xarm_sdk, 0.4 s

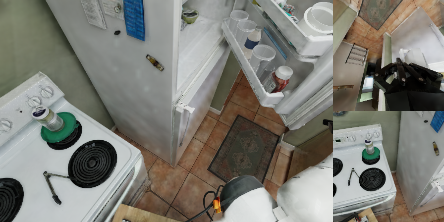R 606 -493 296, 64 27 -72, -40 92 -1, 0. Camera 130 35 878, 53 14 -84, 26 -97 0
arm.set_servo_cartesian([606.5, -493.4, 296.5, -179.3, 44.0, -156.2])
arm.set_gripper_position(0)

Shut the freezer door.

arm.set_servo_cartesian([624.5, -439.7, 283.1, -179.9, 45.4, -154.6])
arm.set_gripper_position(3)
